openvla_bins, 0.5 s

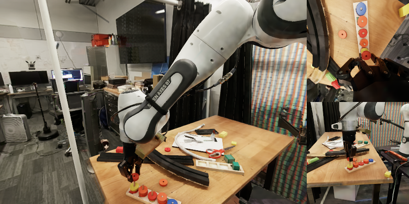R -76 294 596, 3 97 25, -55 22 -80, 36. Camera 512, -2 -97 -25

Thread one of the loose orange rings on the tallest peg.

127 130 129 128 128 128 0
